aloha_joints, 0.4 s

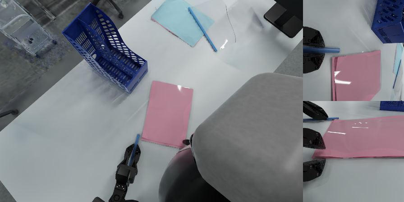R joints 65 -22 13 -132 -71 22 -11, 76 -35 19, 42 57 -70, -41 -57 -71, 21. L joints 55 68 -25 -116 23 -20 16, 159 197 15, 63 -52 -57, -63 -77 0, 12. Camera 158 112 860, 20 -9 -98, -41 -91 0
[0.964, 1.183, -0.429, -2.022, 0.396, -0.347, 0.286, 0.13, 1.140, -0.393, 0.220, -2.310, -1.236, 0.387, -0.194, 0.23]

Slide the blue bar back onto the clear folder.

[0.965, 1.168, -0.441, -2.034, 0.374, -0.333, 0.298, 0.00, 1.139, -0.393, 0.220, -2.310, -1.236, 0.386, -0.194, 0.24]
